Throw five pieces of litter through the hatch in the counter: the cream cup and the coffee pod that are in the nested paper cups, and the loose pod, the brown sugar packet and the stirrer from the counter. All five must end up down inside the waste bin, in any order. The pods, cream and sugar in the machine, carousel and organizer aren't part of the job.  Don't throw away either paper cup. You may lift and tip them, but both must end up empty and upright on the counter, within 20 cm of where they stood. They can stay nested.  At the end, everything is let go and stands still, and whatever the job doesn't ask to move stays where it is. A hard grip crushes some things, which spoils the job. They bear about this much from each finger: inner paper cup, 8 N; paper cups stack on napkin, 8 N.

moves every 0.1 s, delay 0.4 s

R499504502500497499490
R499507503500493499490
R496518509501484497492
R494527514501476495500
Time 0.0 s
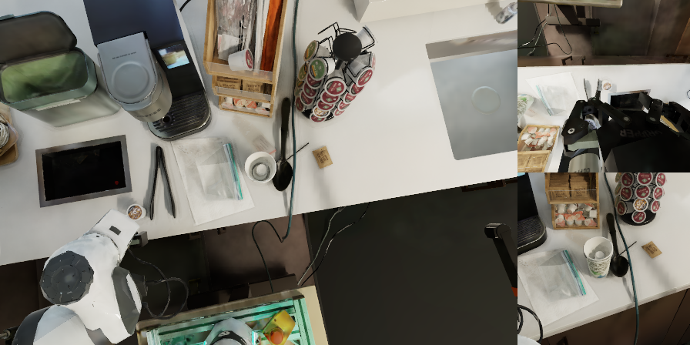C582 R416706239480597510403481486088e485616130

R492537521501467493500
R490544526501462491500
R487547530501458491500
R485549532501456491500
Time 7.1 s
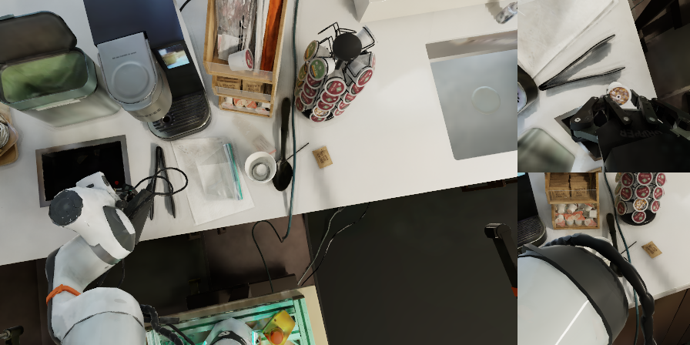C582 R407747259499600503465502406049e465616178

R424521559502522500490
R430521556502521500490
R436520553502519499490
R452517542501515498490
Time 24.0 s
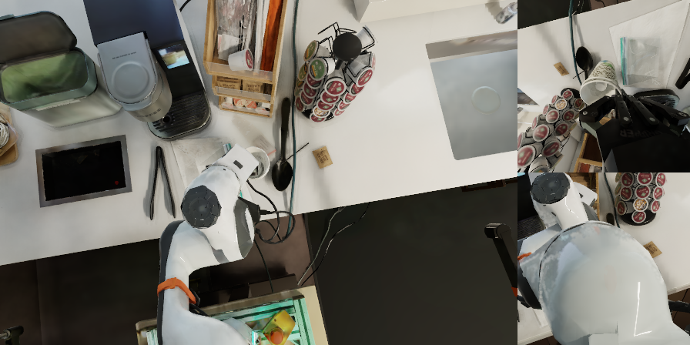C582 R488720287513592536401513502007e483612157

R510532505
R506527505
R504523505
R504516504
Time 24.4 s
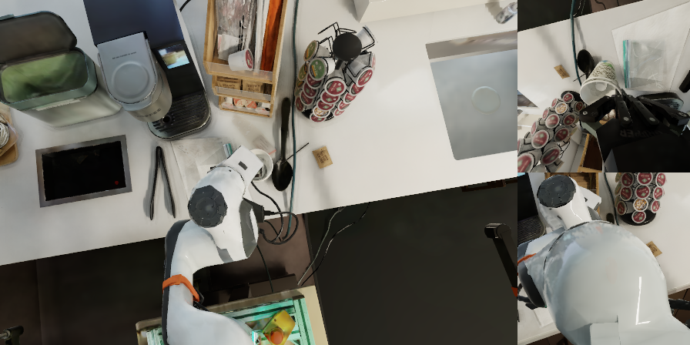C582 R491725286513593535401513502007e483612160

R504510503
R504506503502499499505
R503504502502499499505
R503504502503499499505
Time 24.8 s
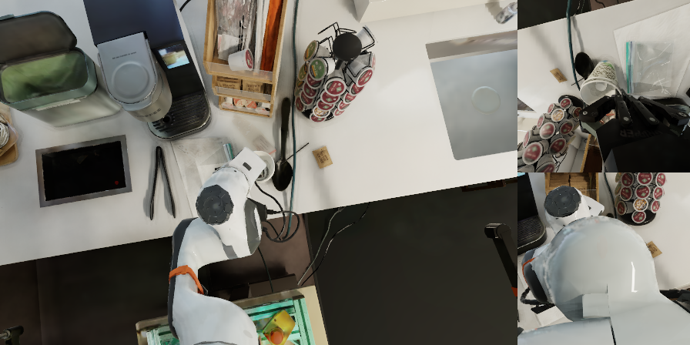C582 R492732286513593534401513502007e483612165

R503504502
R503504501
R502504500
R500503500
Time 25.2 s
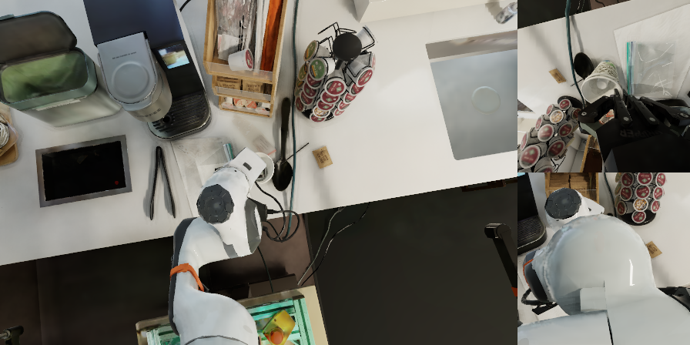C582 R492733287513593534401513502012e483612166

R498501501
R498500501
hold
hold
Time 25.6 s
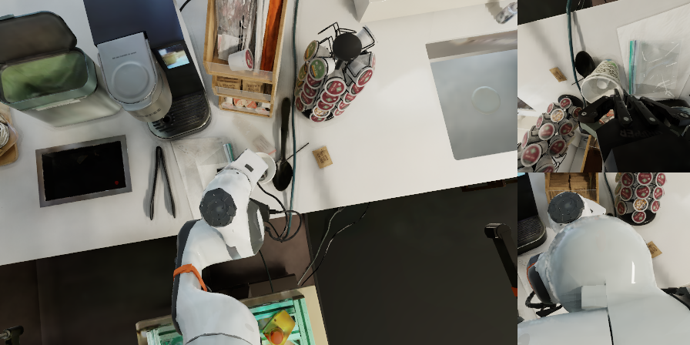C582 R494734287513592536401514501012e483612167

hold
hold
hold
R501499500500500500495
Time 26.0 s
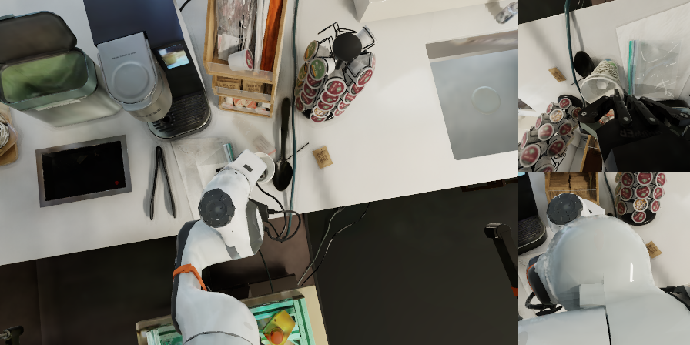C582 R493734287513592537401514501012e483613167

R501499500500500500495
hold
hold
hold
hold
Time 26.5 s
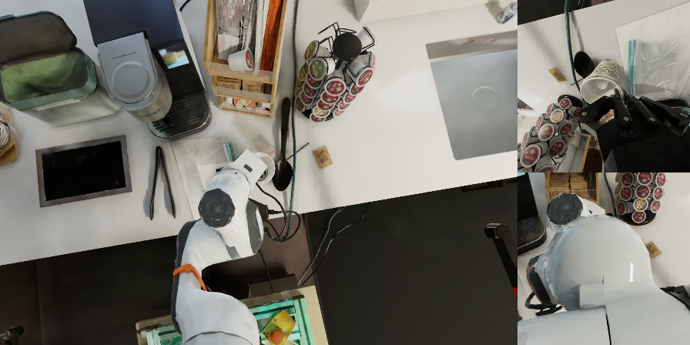C582 R493734287513592537401514502010e483613167

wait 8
R500492500
R500484500
R495472499499500501500
R489463496498500503500
R470459492498500508500
R453460488498499513500
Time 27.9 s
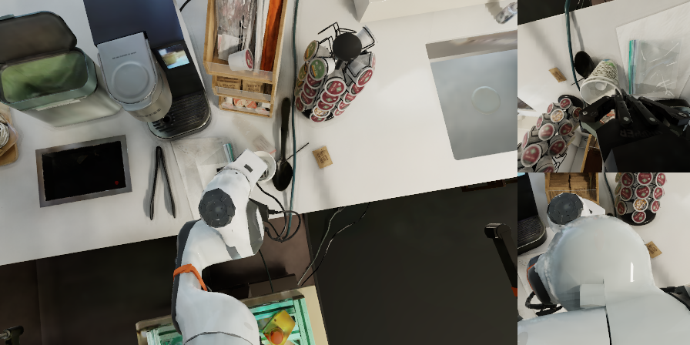C582 R493733287513592537401514502008e483612166

R433469483498499520500
R422478479498498526500
R415486477498498529500
R414492475497498531500
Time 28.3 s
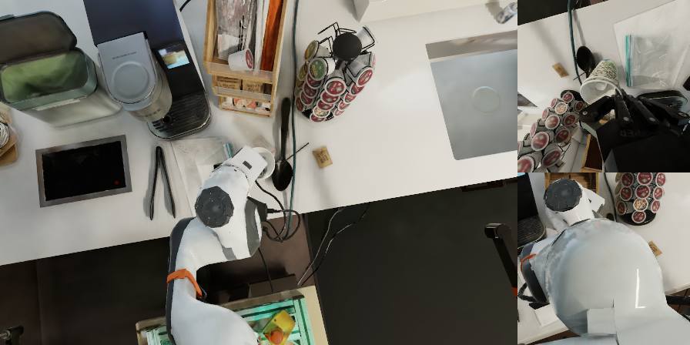C582 R490724288511592538401510503008e484612161

R414495476497498532500
R413495479498498533500
R414495484499498534500
R414495488500499534500
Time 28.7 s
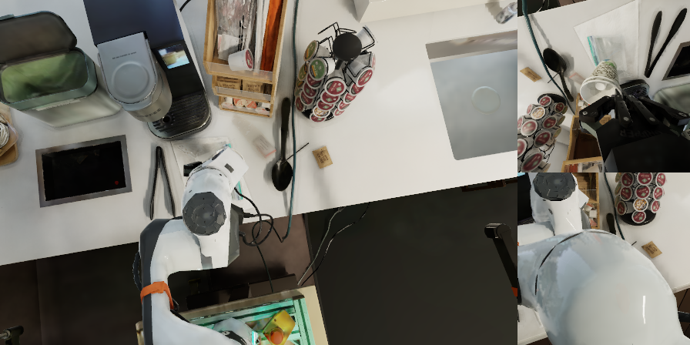C582 R468715286488591539401486503008e487612154

R416496492500500533500
R417497495500500532500
R418497500500500530500
R420495506501500528500
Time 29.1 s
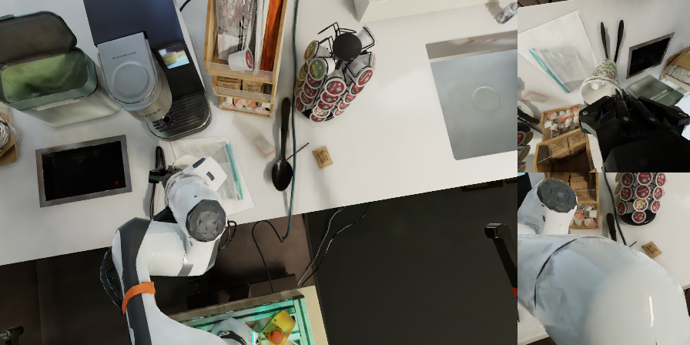C582 R442713282458583537411454502008e492613155

R422496513501501524500
R423498517501500521500
R423500522502500518500
R423503525502501516500
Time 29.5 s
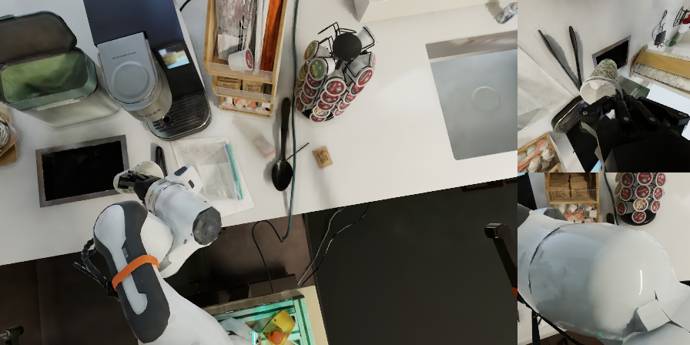C582 R417712279432564537432427502008e496614164

R423507527502501515500
R422510527502501514500
R424512526502501513500
R424513524502501513500
